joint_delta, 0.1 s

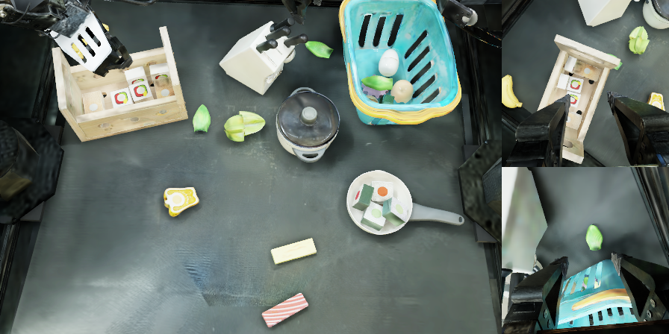R joints -42 40 -38 4 96 -8, 321 -79 106, -14 -7 -99, 83 -55 -8, 54. L joints 25 -35 41 9 55 -21, 140 235 202, 32 -38 -87, -75 -66 1, 45. Camera -298 15 826, 37 0 -93, 4 -100 2

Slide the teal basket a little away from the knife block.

R498489501499498504501 L500500500500500500501
